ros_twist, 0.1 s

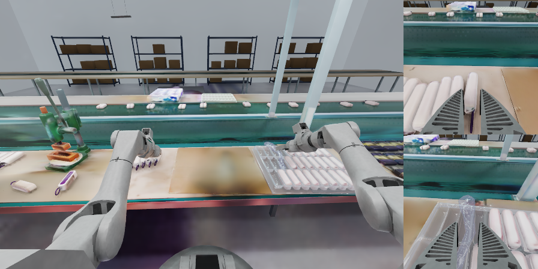R 533 -435 77, 76 8 -65, 10 -100 -1, 46. L 525 276 57, 76 4 -65, 6 -100 1, 35. Base. Camera -242 23 571, 89 -1 -46, -1 -100 0

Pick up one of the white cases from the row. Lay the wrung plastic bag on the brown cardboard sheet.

right_twist: {linear: {x: 0.034, y: -0.002, z: -0.038}, angular: {x: 0.03, y: -0.01, z: 0.01}}
right_gripper: {position: 0.046}
left_twist: {linear: {x: 0.014, y: -0.001, z: -0.024}, angular: {x: 0.00, y: 0.00, z: 0.00}}
left_gripper: {position: 0.036}
cmd_vel: {linear: {x: 0.000, y: 0.000}, angular: {z: 0.00}}
